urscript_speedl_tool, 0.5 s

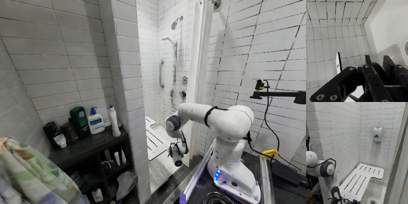R 187 904 947, -1 29 96, -3 95 -29, 26. Camera 575, -1 33 94, 100 4 0

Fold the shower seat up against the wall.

speedl(in_tool([0.008, -0.051, -0.002, 0.12, 0.03, -0.08]), a=5)
rq_move(255)
